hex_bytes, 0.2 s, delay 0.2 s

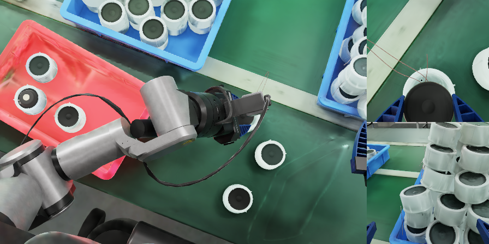R 390 810 114, 7 29 95, 99 5 -9, 102. L 133 977 174, 58 80 14, 24 -1 -97, 48. Camera 1047, 0 99 16, 100 0 0

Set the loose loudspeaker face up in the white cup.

8008008008008008000007DC80383F800800800A91
